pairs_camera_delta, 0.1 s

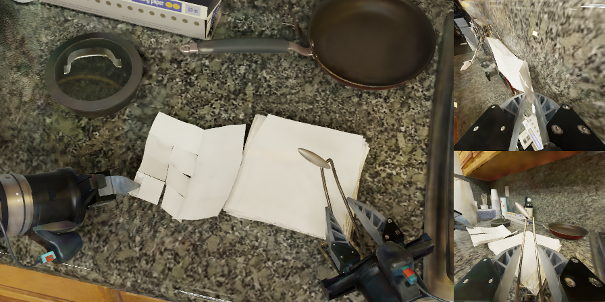R 148 76 904, -40 -72 57, 91 -37 17, 27. L -133 51 959, 76 -9 65, -60 30 74, 9. Camera 920, 0 -51 -86

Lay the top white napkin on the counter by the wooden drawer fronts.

R: position x=+2 y=+2 z=+2 rotation rx=-0.4 ry=+0.2 rz=+0.2 grip=-6 | L: position x=-25 y=+12 z=+11 rotation rx=-0.3 ry=-1.7 rz=-0.7 grip=-9
